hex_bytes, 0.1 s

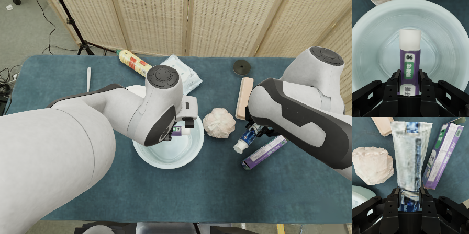R 265 682 236, -13 98 -15, 75 0 -66, 28. L -20 727 251, 1 100 -2, 1 -2 -100, 27. Camera 860, 1 93 38, 100 -1 0

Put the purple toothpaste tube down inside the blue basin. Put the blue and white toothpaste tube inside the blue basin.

80680B80380180580AFFE7FC8038B7800800800FFF
